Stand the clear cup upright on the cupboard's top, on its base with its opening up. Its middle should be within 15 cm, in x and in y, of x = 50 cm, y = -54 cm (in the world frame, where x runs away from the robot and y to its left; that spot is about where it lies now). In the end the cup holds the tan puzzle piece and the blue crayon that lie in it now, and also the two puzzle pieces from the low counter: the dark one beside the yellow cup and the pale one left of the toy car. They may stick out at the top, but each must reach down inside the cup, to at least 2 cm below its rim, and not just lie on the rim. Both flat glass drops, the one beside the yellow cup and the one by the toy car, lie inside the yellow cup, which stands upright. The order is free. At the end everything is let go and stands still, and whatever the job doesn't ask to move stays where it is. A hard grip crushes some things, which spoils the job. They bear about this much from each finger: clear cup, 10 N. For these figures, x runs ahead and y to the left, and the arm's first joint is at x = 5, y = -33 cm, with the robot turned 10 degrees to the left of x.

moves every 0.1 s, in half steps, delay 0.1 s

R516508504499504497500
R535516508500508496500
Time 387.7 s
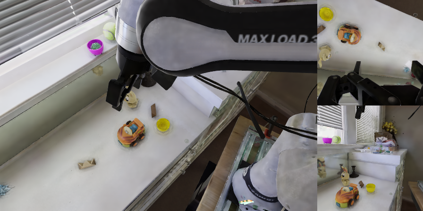C559 R481608320476596487457478413088e606538277

R565558515499516490500
R594596520498522487500
R615630524500530484500
R622648526502534483500
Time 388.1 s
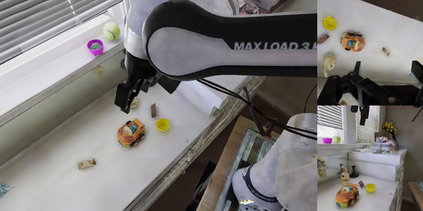C559 R489619323482597486449478417088e607538276

R623658525505538482500
R620660523505540482500
R618662522505540482460
R614662522503540481460
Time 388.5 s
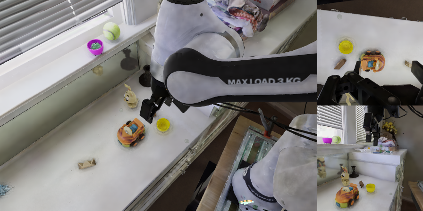C559 R503640326489598487435483426087e608539274

R611662522504540480460
R606664524504540480465
R598664524504538480475
R592664523503534479484
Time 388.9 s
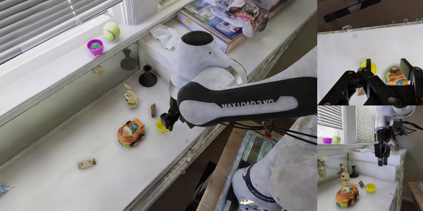C559 R521667329496599488419490443047e602538276

R577648522502530480494
R563634519502524483500
R541604516502518488500
R528580511503512490500
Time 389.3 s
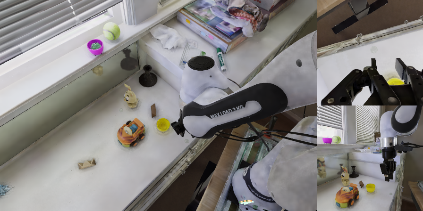C559 R531685330502599488412496453040e591536283

R514548508501508494500
R508524507503504495500
R502508508
R500500509
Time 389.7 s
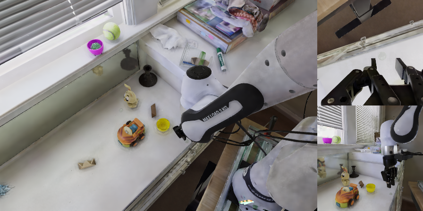C559 R533694331505599487410499456040e583536290

R500498509
R500498509
R499498506
R500498504
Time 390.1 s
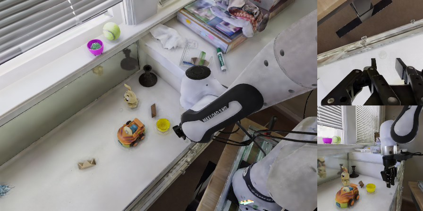C559 R533693331505599488410500456040e583537291

hold
hold
hold
hold
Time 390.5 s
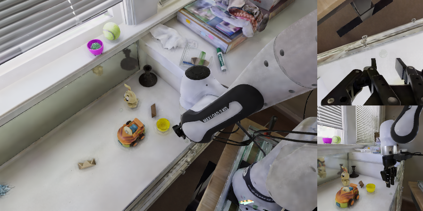C559 R533693332505599489410500457040e582537291

R499506497
R500512496
R499516493
R500522491
R501526489
R501526489
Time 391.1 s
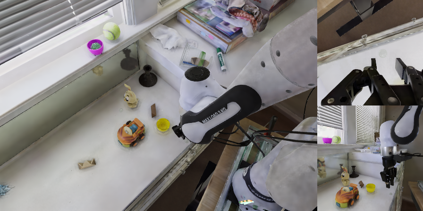C559 R533695332505599490410500456040e581537292

R501526489
R501526489
R501526489
R500526488
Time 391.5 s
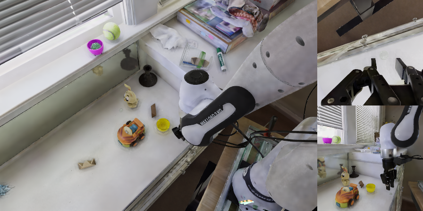C559 R533698332506599490410500456040e578538295

R500526488
R500524488
R499524490
R499524490
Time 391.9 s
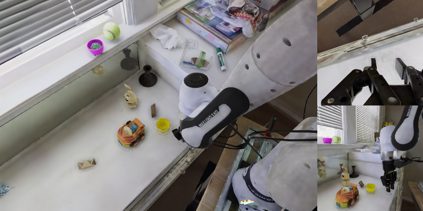C559 R533701331506599490410501456040e575538297

R496522491
R496522491
R495520493
R495518493
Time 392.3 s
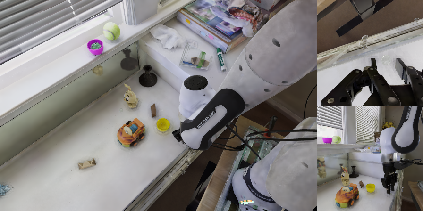C559 R534703331506599490410501456040e573539299

R495516493
R494516494
R496516495
R496516495
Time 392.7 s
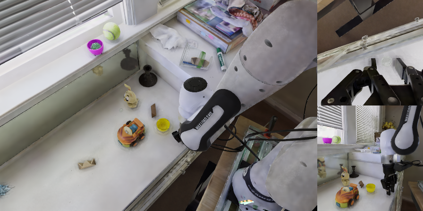C559 R533705331506599490410501457040e571540301

R496518495
R500500500500500500500
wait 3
R500498500
R501496498
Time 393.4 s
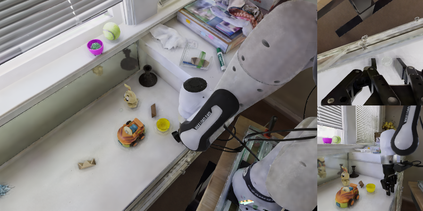C559 R533705331506599490410501457040e570540301

R501496498
R501496498
R501496498
R501496498
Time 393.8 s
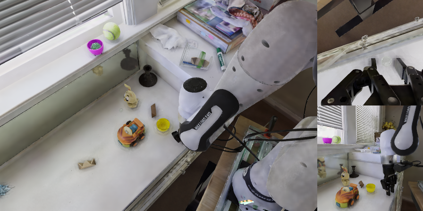C559 R533705331506599490410501457040e570540301

R501496498
R501496498
R501496498
R501496498
R501496498
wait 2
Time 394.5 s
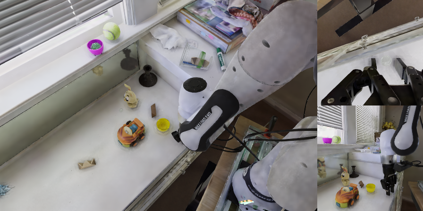C559 R533705331505599490410501457040e570540301

R504498497
R504500497
R504500497
hold
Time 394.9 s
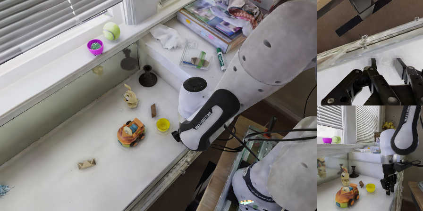C559 R533705331506599490410501457040e571540301

hold
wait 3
R500500500500500500460
R500500500500500500460
R500500500500500500463
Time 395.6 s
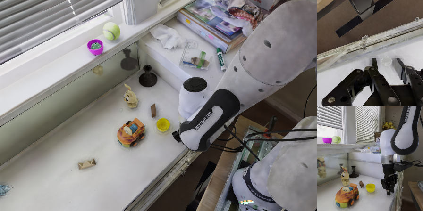C559 R534705331506599490410501457032e571540301

R500500500500500500473
R500500500500500500481
R500500500500500500481
R500500500500500500481
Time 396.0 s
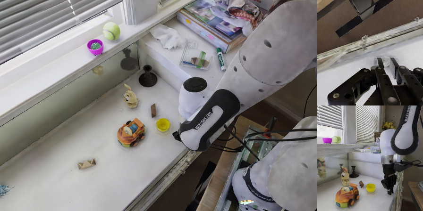C559 R534705331506599490410501457019e571540300

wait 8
R496476503
R494450503502500501490
R465426522507500504490
R437412540511500506490
R405428557514502508490
